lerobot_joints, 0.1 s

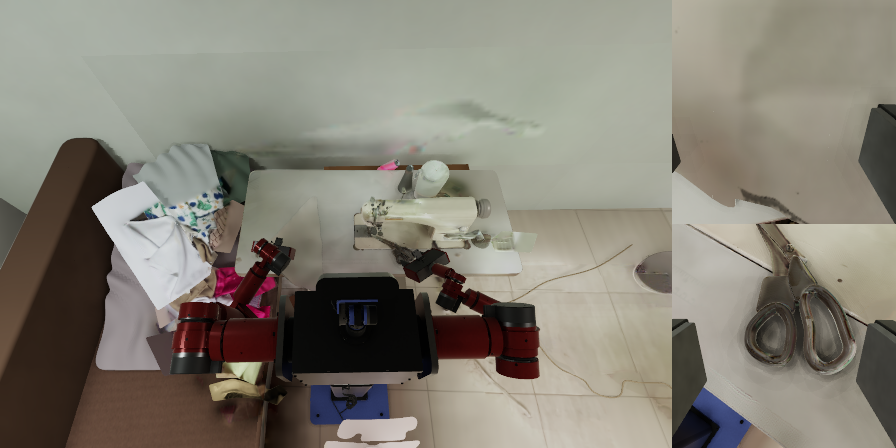R joints 113 -63 30 114 11 -64 -144, 379 -252 76, 56 36 -74, 54 -84 0, 63. L joints -96 -96 132 -113 10 104 -26, 424 279 59, 34 -7 -94, -22 -98 0, 78. Camera -173 31 1375, 48 1 -87, -1 -100 -2
{"right_j1.pos": 113.2, "right_j2.pos": -62.7, "right_j3.pos": 29.6, "right_j4.pos": 113.6, "right_j5.pos": 10.7, "right_j6.pos": -64.5, "right_j7.pos": -144.4, "right_grip.pos": 81, "left_j1.pos": -96.2, "left_j2.pos": -95.9, "left_j3.pos": 132.2, "left_j4.pos": -112.9, "left_j5.pos": 10.5, "left_j6.pos": 103.8, "left_j7.pos": -25.7, "left_grip.pos": 100}

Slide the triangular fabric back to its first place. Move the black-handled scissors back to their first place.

{"done": true}
